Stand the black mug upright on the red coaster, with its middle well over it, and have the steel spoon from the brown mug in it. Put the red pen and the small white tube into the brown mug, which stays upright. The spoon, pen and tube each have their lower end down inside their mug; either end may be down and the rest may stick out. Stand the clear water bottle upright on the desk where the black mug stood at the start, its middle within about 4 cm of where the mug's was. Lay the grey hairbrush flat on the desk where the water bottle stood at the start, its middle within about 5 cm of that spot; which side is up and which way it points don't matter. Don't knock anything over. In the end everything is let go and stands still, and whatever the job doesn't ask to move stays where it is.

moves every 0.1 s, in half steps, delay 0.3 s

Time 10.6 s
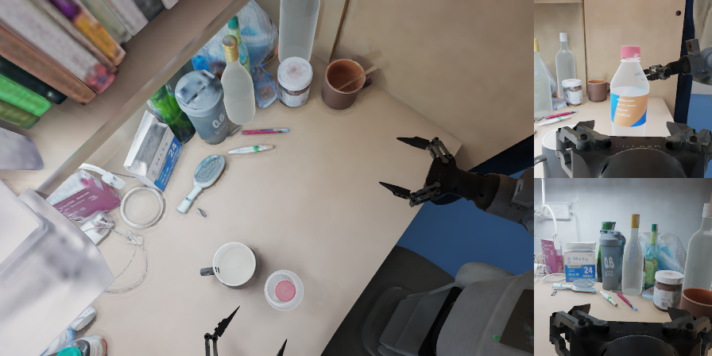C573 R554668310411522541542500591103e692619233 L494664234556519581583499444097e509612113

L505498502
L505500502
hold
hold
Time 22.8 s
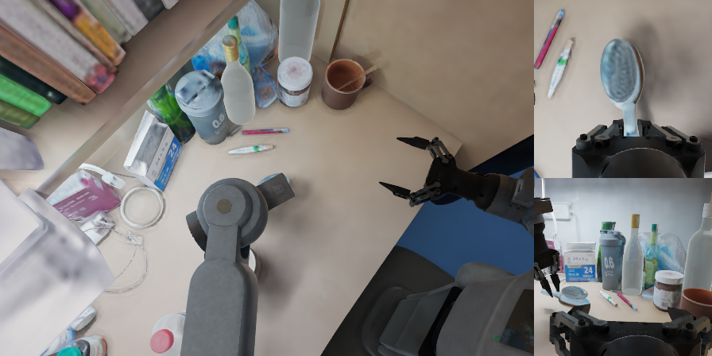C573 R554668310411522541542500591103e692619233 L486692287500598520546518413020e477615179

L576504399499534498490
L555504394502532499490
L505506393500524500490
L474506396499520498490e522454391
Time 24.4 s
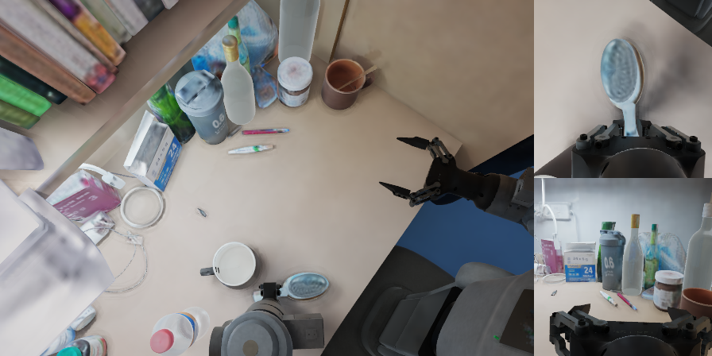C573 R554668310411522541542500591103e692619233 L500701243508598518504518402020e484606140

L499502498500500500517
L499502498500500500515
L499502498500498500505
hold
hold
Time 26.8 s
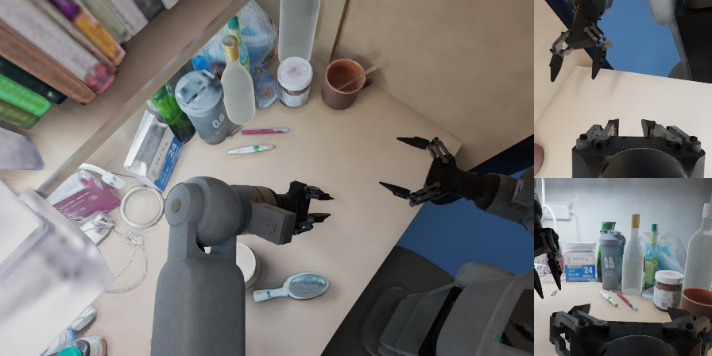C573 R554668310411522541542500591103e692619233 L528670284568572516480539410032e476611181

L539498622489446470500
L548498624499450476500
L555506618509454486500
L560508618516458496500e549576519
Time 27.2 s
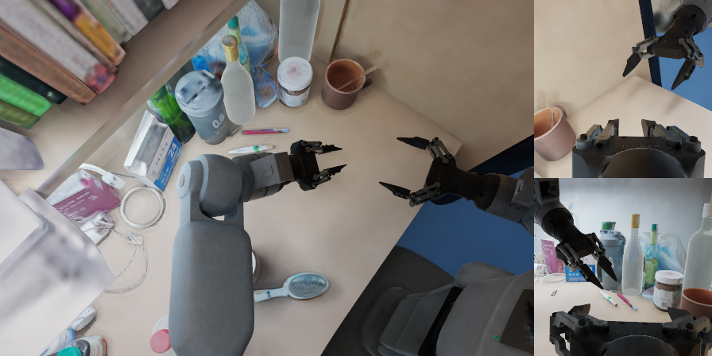C573 R554668310411522541542500591103e692619233 L536666313577553536528523407032e480618195

L562510614525462505500e560582523
L565510615532462510500
L560516602532468517500
L559518591531474520500
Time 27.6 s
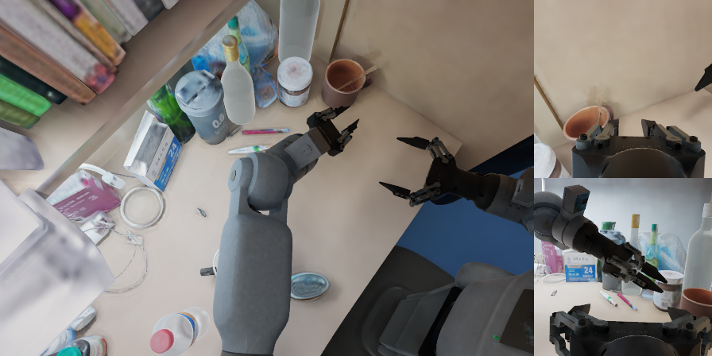C573 R554668310411522541542500591103e692619233 L543669339562544565559527424032e488630199

L543516563522482516500
L527518538515488510500
L506508520507494505500
L507504505
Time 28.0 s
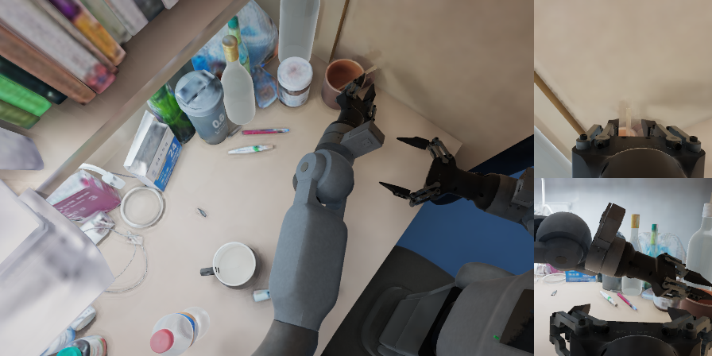C573 R554668310411522541542500591103e692619233 L554672360540533585569550448032e499641206

hold
L502496504
L502496504
L501496502
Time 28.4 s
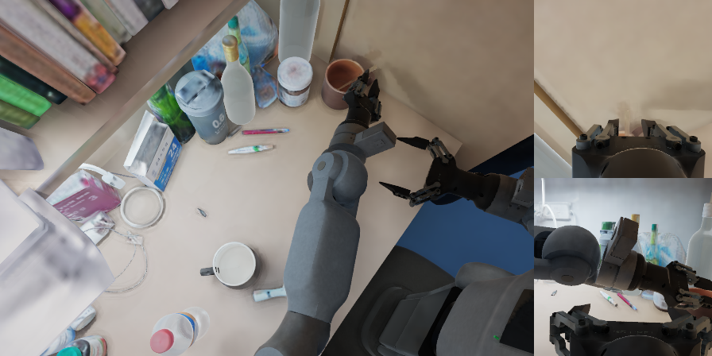C573 R554668310411522541542500591103e692619233 L555674363536530588569555453032e503644208

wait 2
L497502504498498501500
L495506507496498502500
L497504506
L497504504
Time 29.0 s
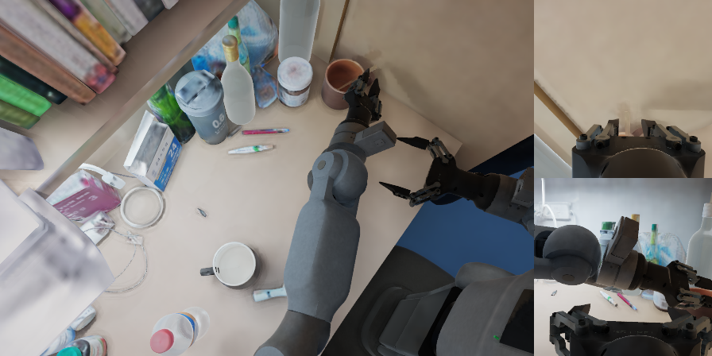C573 R554668310411522541542500591103e692619233 L556674364536531588569555453032e503644209

hold
hold
hold
hold
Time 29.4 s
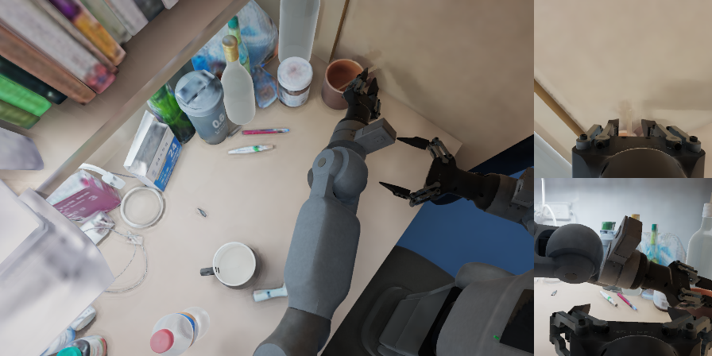C573 R554668310411522541542500591103e692619233 L555674365535532588569555453032e503643210

L501508511
L503516523
L502518526
L500520521
L498514510499500503469
L499506503499500503469
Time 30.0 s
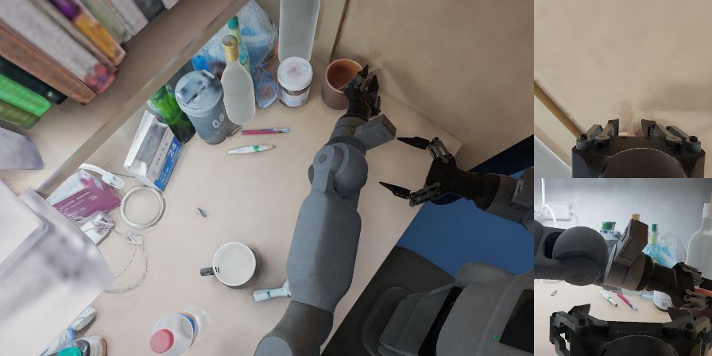C573 R554668310411522541542500591103e692619233 L556675368535531588569555453031e505644212

L500502500501500502480
L502502499500500500493
L502502499500500500493e491490505
L502502499500500500493e491490505
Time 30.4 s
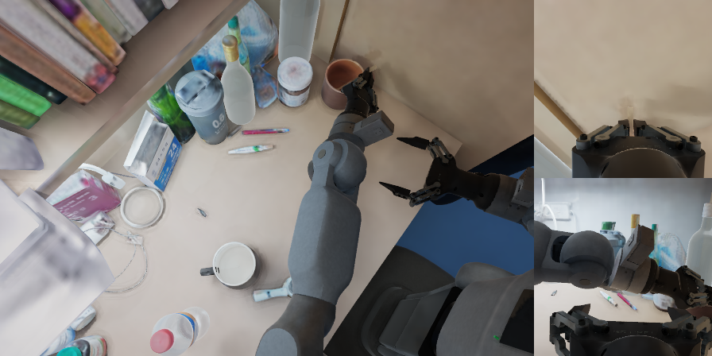C573 R554668310411522541542500591103e692619233 L555677370535532588569555453008e506643214

hold
hold
hold
hold
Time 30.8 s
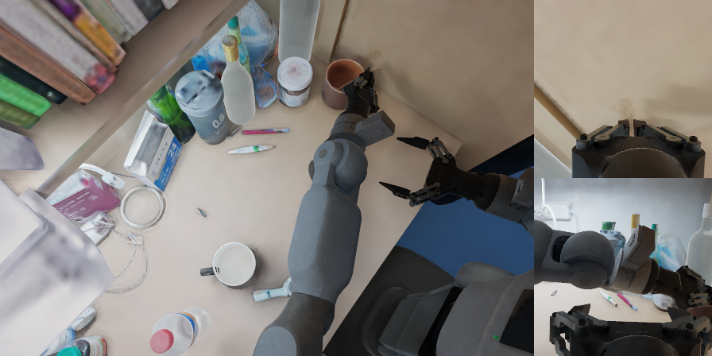C573 R554668310411522541542500591103e692619233 L556677370535532588569555453008e505642215

hold
L496484500500500496493
L488466499501500488493
L479434500504500478493
L473414501506500472493
L470404500506500469493
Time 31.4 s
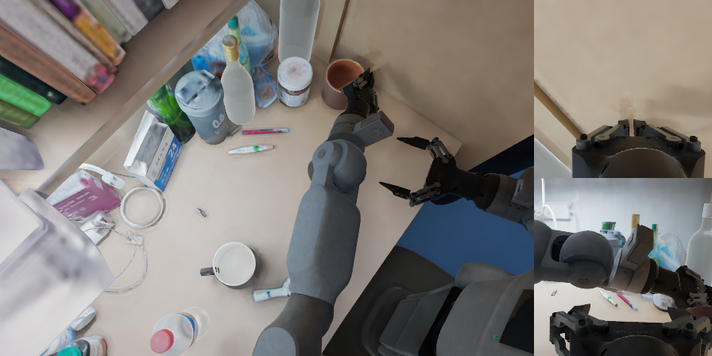C573 R554668310411522541542500591103e692619233 L555676369536531588570553453008e504642214

L470400500506500468493
L470402498506498468493
L470402498506498469493
L469414485506498469493
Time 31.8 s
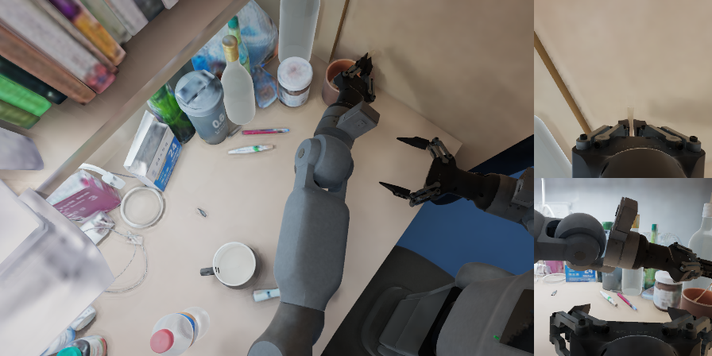C573 R554668310411522541542500591103e692619233 L550660369541521589580539454008e502642211

L465426476504498469493
L452454444502494470493
L446468420500490470493
L440484398498488471493
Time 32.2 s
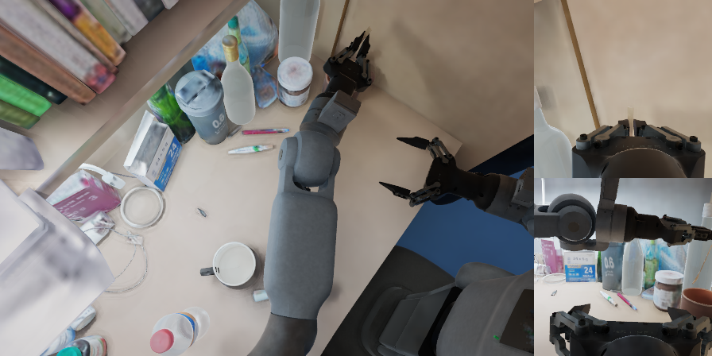C573 R554668310411522541542500591103e692619233 L543642367543509590587521456008e501643207

L442476390499490473493
L438480388498488479493
L437480389498488483493
L441482389496490488493e517502382
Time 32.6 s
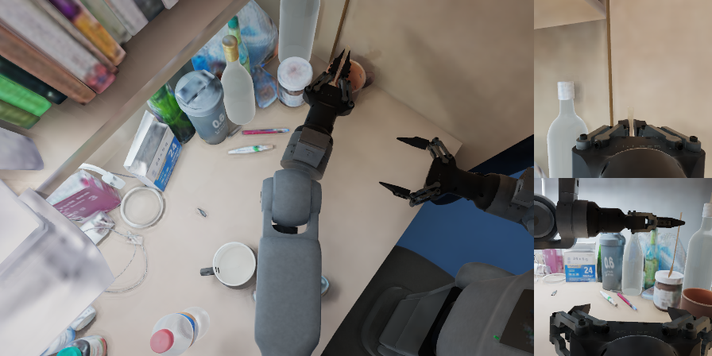C573 R554668310411522541542500591103e692619233 L530638350538501593593502462008e500647189

L438486388494490494493e521494385
L440488387494490501493
L438492386493492508493
L440494387489494522493
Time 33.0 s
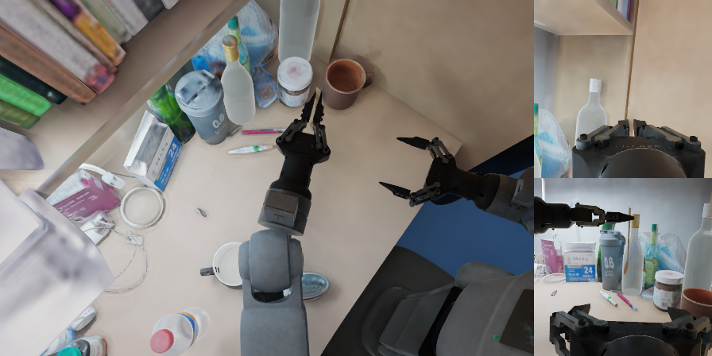C573 R554668310411522541542500591103e692619233 L516636327530501595595491471008e500646164

L438500388487494532493e506432391
L443502388485494540493e511426397
L443512388481494542493
L450514397483498536493
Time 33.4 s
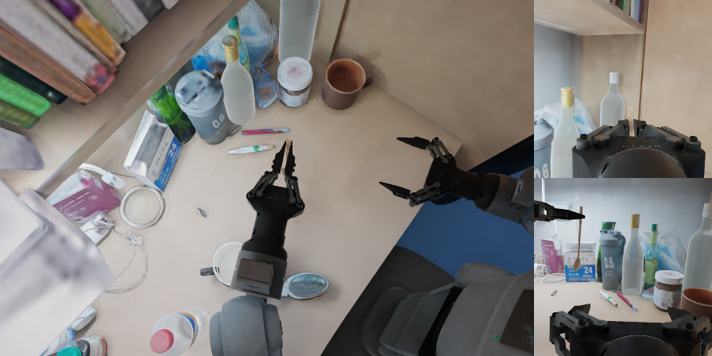C573 R554668310411522541542500591103e692619233 L504636307524509597597496476008e500638143

L458518407486498530493
L474522434491500516493
L490522460493500504493
L498514483e509496491
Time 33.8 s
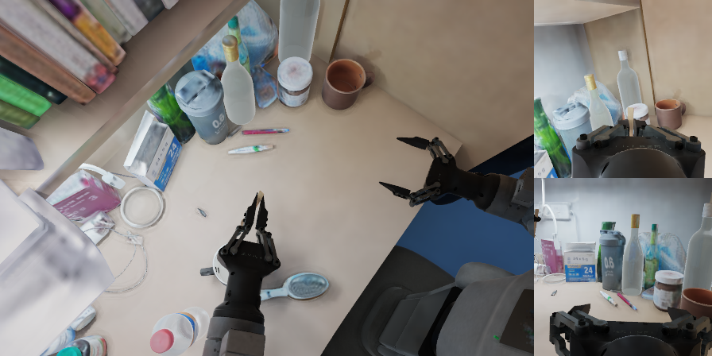C573 R554668310411522541542500591103e692619233 L491639282515528595595522479008e503619122

L497504495e505506497
hold
hold
hold
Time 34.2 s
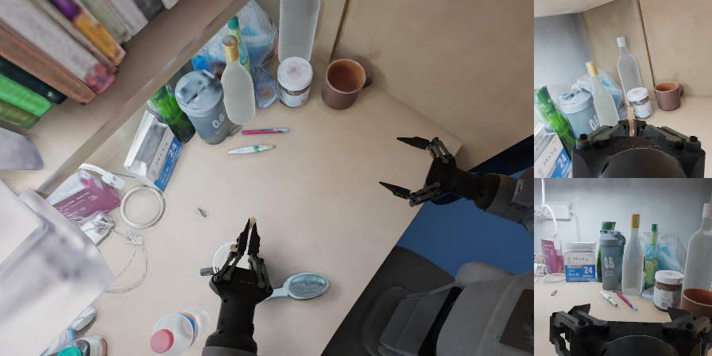C573 R554668310411522541542500591103e692619233 L488643275513532594594525478008e505611116

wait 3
L498516492500500496493
L499534485500498491493
L491566480500496491493
L486590478
L483592482
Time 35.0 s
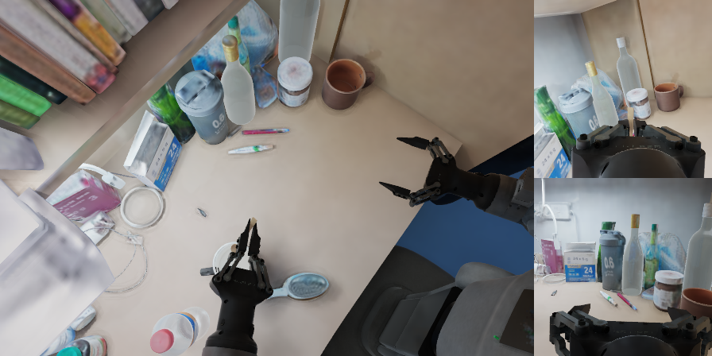C573 R554668310411522541542500591103e692619233 L489644274514531594595524478008e505612116

L484578483
L489556488
L493544490e512526505
L495522496499500498518e510520502
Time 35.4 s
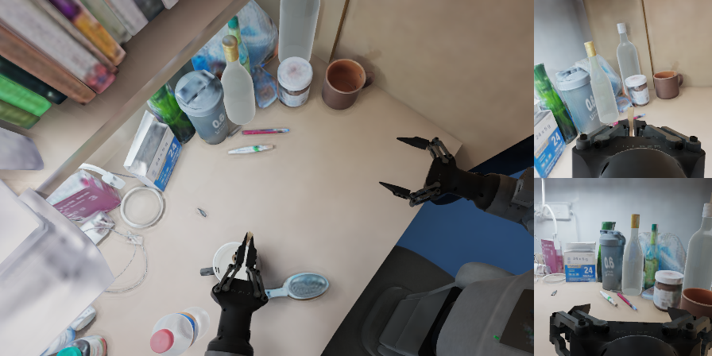C573 R554668310411522541542500591103e692619233 L487658271514531594595521479008e507615115

L497508499500500500518
L496500500500500500515
L498500501500500500505
hold
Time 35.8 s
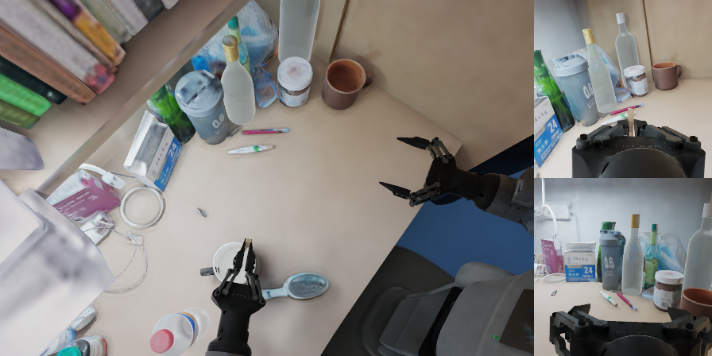C573 R554668310411522541542500591103e692619233 L485666269514531594596521479015e509619116

hold
hold
hold
hold
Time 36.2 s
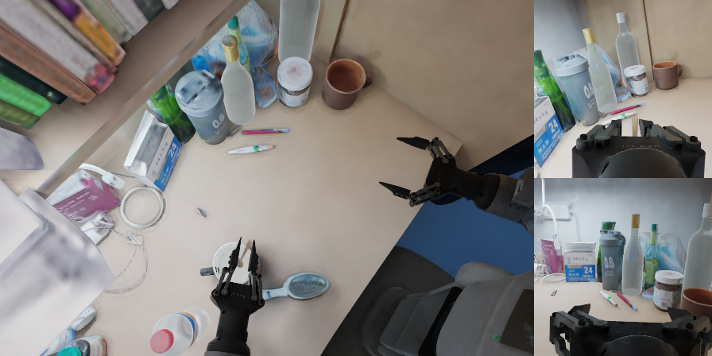C573 R554668310411522541542500591103e692619233 L485666269514532594596521479024e509619116

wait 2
L500486491
L498472483
L501468497497502506500
L508472519492504511500
L514474556483512523500
L517476584476518531500
L515484610471524540500
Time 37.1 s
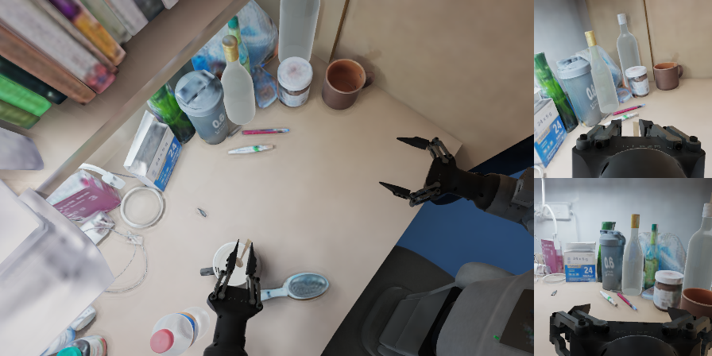C573 R554668310411522541542500591103e692619233 L484663268513534593595522479024e507617117

L508500618465530546500
L496520617463532546500
L483538609463534549500e422502682
L475564599461534546500e440484677
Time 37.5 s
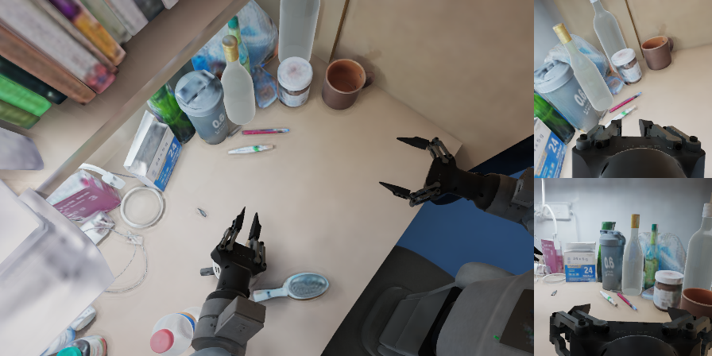C573 R554668310411522541542500591103e692619233 L487662285515556582584537460024e498625134

L471576595462534543500
L462592583462536543500
L459598576462536540500
L458596561465530537500
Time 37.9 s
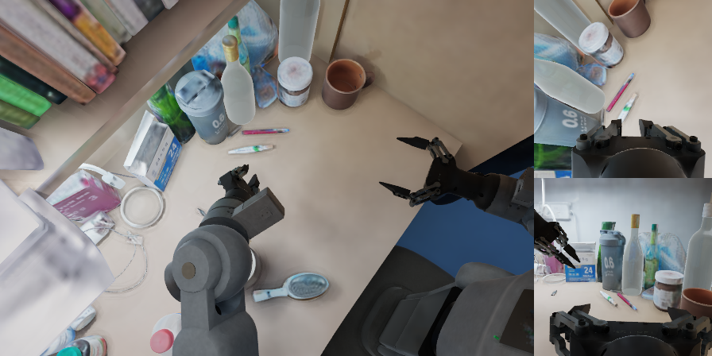C573 R554668310411522541542500591103e692619233 L486672307510580560555546430024e484626170

L458588549469526532500
L467566531477518521500
L473546517485510515500
L478524505493502508500
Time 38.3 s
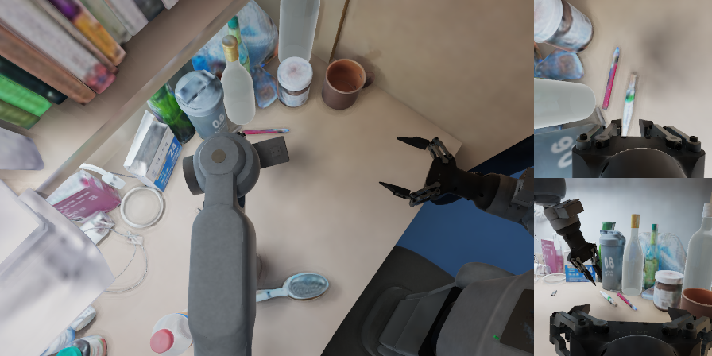C573 R554668310411522541542500591103e692619233 L481691322498593538522537410024e482619200

L493510499
L495502498
hold
hold
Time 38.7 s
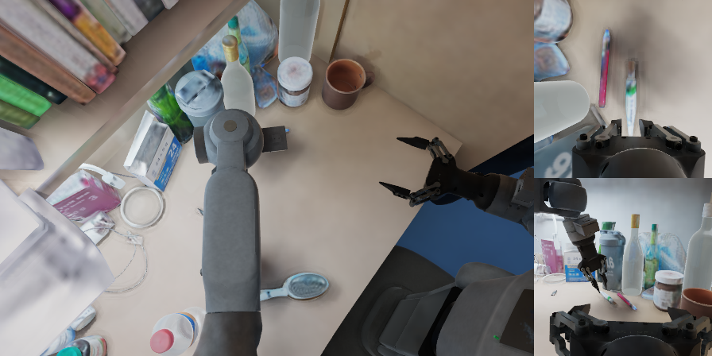C573 R554668310411522541542500591103e692619233 L478699326492595530512531406024e485617211

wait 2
L496508500500502500500
L495514503
L495520503
L500522504
L501516502500502500488
L501510502500502500488
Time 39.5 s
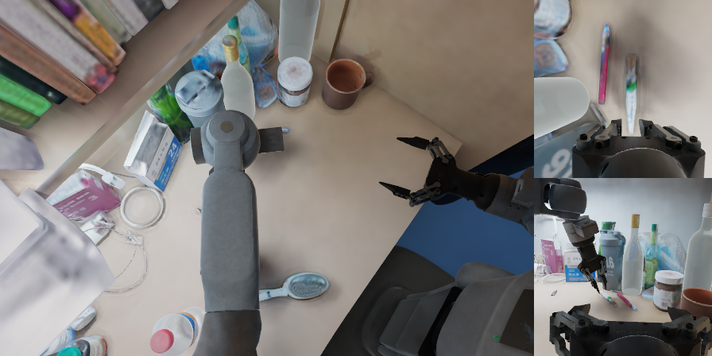C573 R554668310411522541542500591103e692619233 L476700326492595530512531406024e485618212

L500504500500500500479
L502504499499500498485
L504502498499500498493
L503502501
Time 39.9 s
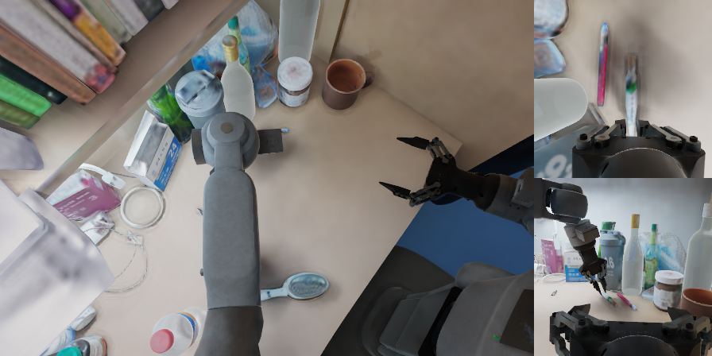C573 R554668310411522541542500591103e692619233 L476702327492595530511531406012e486618212

hold
hold
hold
hold
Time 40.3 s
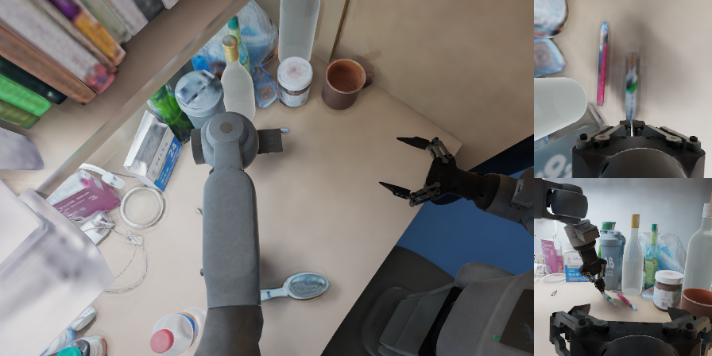C573 R554668310411522541542500591103e692619233 L476703327493595530511531406005e486618213

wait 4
L510484497
L518466495
L533434503506508503497
L543412513514516506497
L563402534529534512497
L574398549541550517497
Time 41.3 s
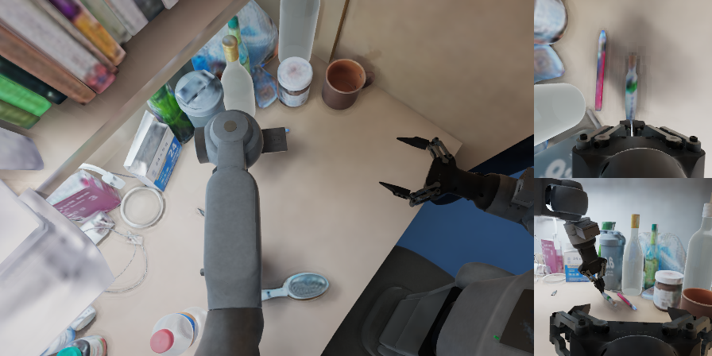C573 R554668310411522541542500591103e692619233 L479699326493595529511530405005e485618211

L583400554545558521497
L583404554546558523497
L588416551544556529497
L585422550546554532497
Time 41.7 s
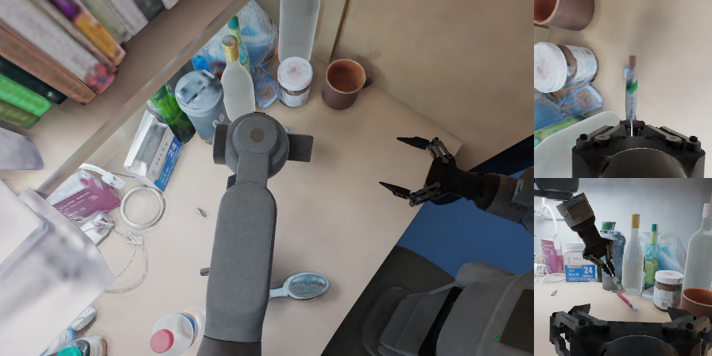C573 R554668310411522541542500591103e692619233 L491681333496586551483549415005e481615204

L590430550548554536497e502512487
L584440548547550538497e504516495
L586458547547546543497
L584464548549542546497
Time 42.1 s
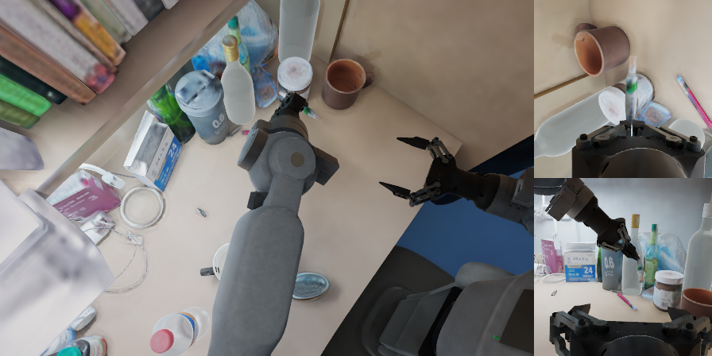C573 R554668310411522541542500591103e692619233 L508664345505564577442565450005e479614199

L584482544549536551497
L575494544550530553497
L570512538546522548497e529534537
L554520535542516546497e533540537
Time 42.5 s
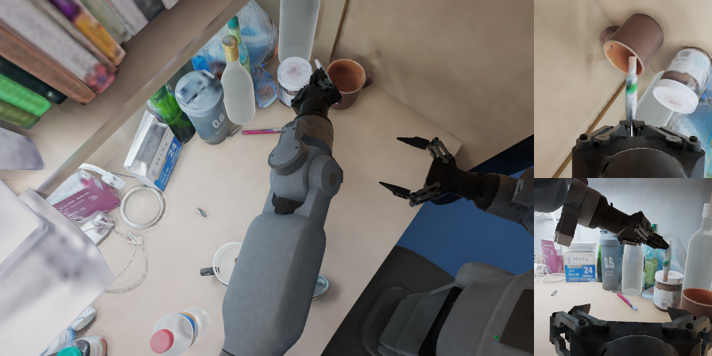C573 R554668310411522541542500591103e692619233 L525655355516537592413550495005e481617201

L537522523531510533496
L520518517521504523496
L506510508510502511496
L503504501
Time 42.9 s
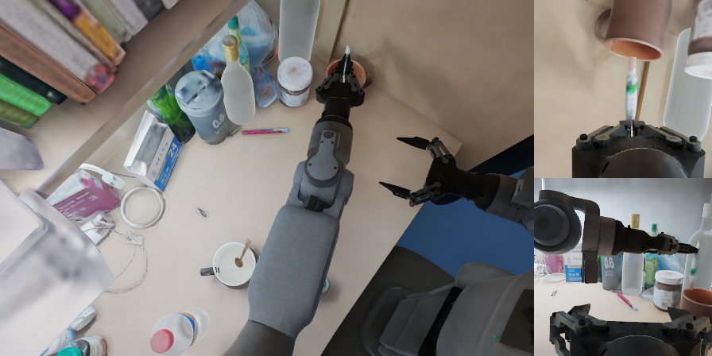C573 R554668310411522541542500591103e692619233 L538656363522512597403515520005e486623208

hold
L500496500
L500496500
L500496500
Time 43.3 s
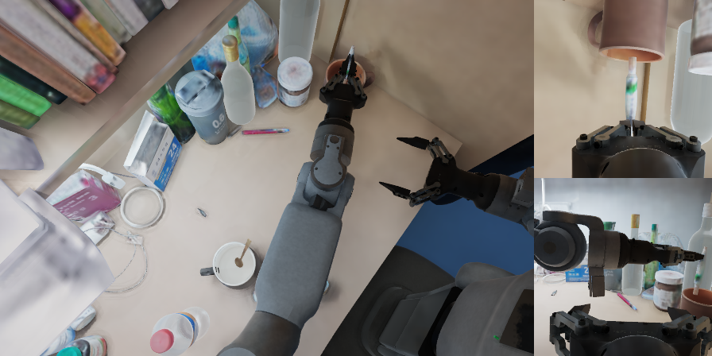C573 R554668310411522541542500591103e692619233 L539658364523507597403507522005e488625210

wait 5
L504514500500500504496
L509528500502500508497
L510556497502500508496
L506576494
L499580494
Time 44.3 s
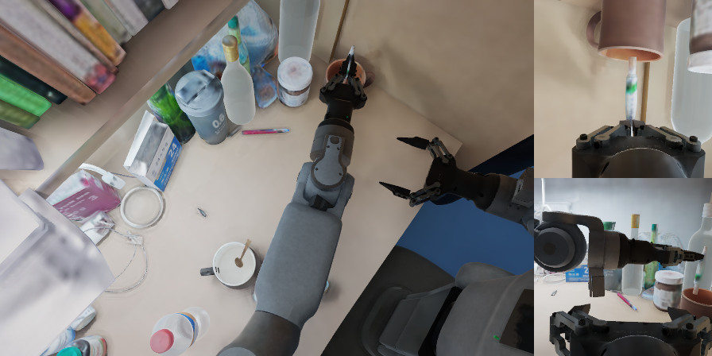C573 R554668310411522541542500591103e692619233 L540658364523506597403505522005e489625210

L497570495
L498550496e521532493
L498538496e519528492
L496516500500500500521
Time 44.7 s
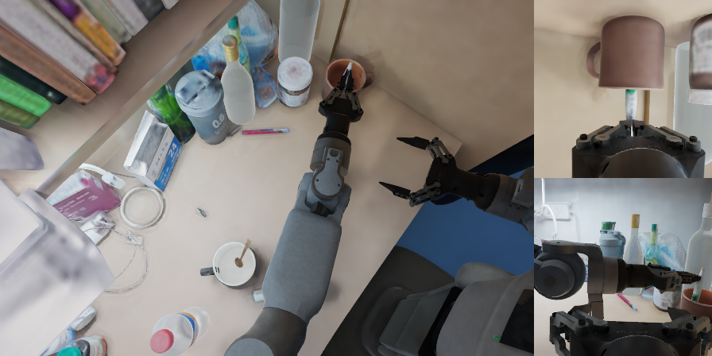C573 R554668310411522541542500591103e692619233 L541671363523506597403502523005e492630211

L497504504500500500521
L500498504500500500517
L502498504500500500506
hold
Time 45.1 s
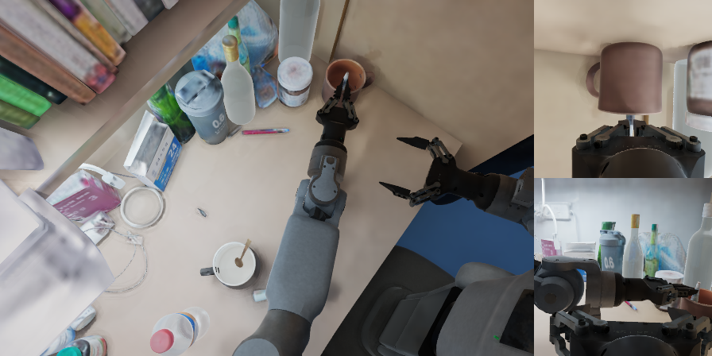C573 R554668310411522541542500591103e692619233 L540678362523507597403501523014e494634210

hold
hold
hold
hold
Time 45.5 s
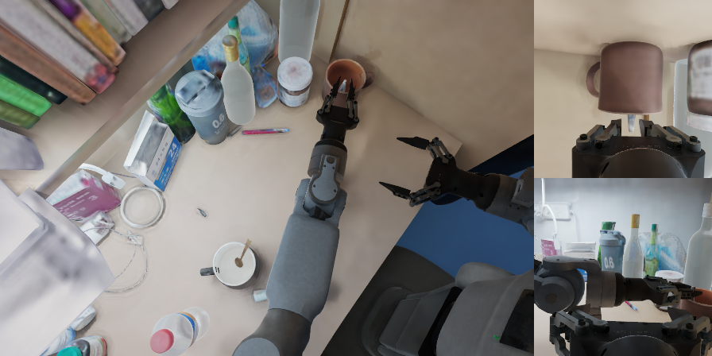C573 R554668310411522541542500591103e692619233 L541677363523507597403501523025e495634210

hold
hold
hold
hold
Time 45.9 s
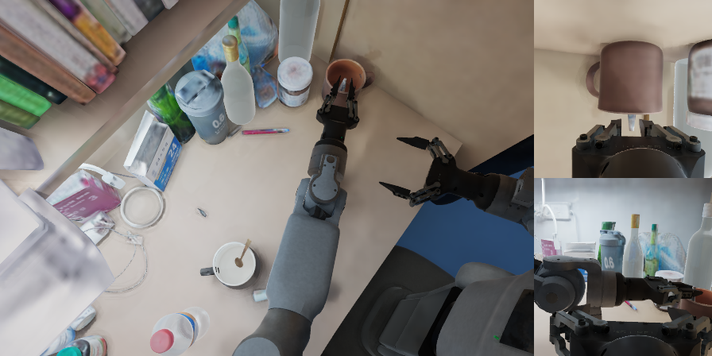C573 R554668310411522541542500591103e692619233 L541677363523507597403501523025e494634210

L496486488
L493472479
L476464463488500490495
L464466453475500482495
L440462437463496472500
L429462426454494463500e451450420
L421470428448488457500e462458427
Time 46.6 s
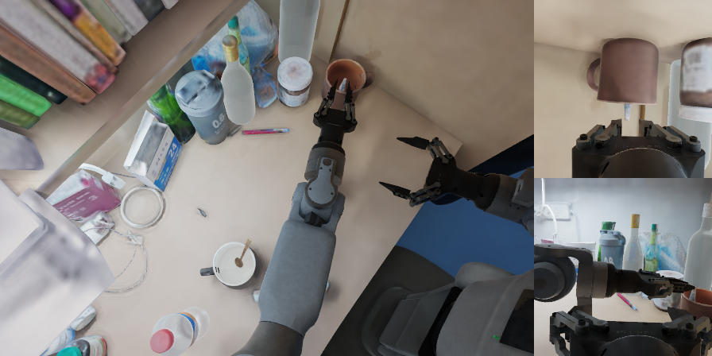C573 R554668310411522541542500591103e692619233 L537674357523513597403507522023e490630204

L422478437449480455500
L423496448450472456500
L418510455451466458500
L424524468452458460500
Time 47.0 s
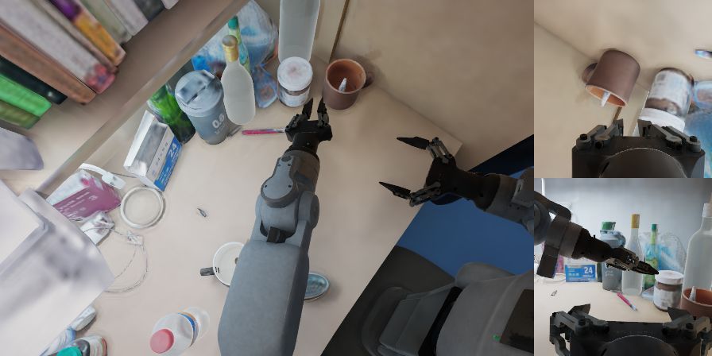C573 R554668310411522541542500591103e692619233 L521671343523541588408540505021e481621191

L418536478453452462500
L434550490456448464500
L434558499458444468500
L442566506459442470500
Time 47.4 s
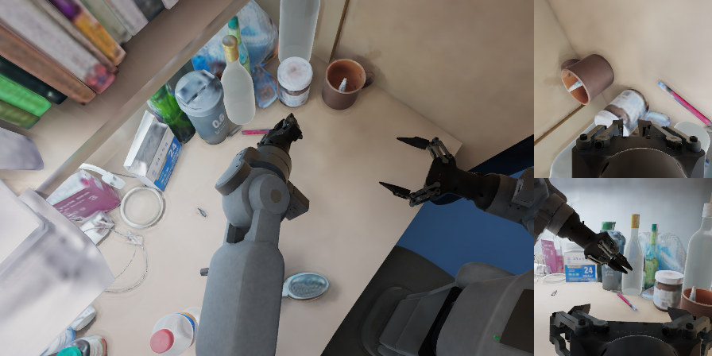C573 R554668310411522541542500591103e692619233 L506674334517565574429561463021e479618189

L442572510458438472500
L450572513464442478500e539522581
L458568515468448483500e540518581
L472554510477462487500
